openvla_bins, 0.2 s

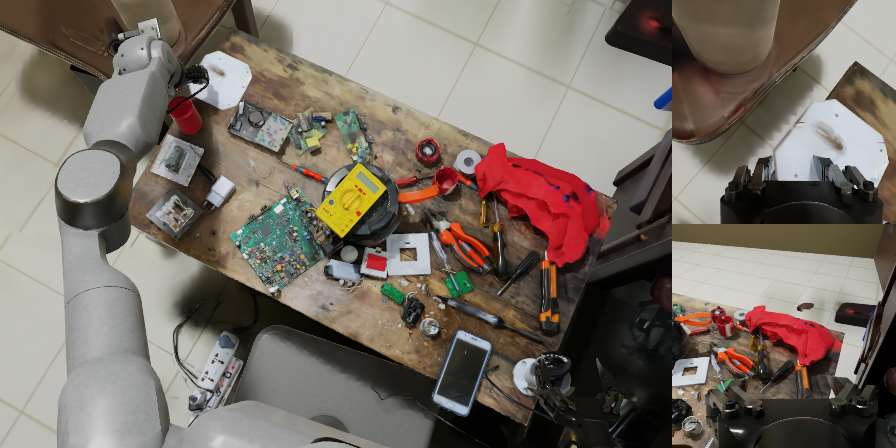R 381 222 989, 6 -63 77, 100 7 -2, 88. L -313 -316 1363, 9 -12 99, 97 -21 -11, 45. Camera 1260, 0 -24 -97

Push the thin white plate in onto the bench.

128 128 128 128 128 128 255 135 126 128 128 128 128 135
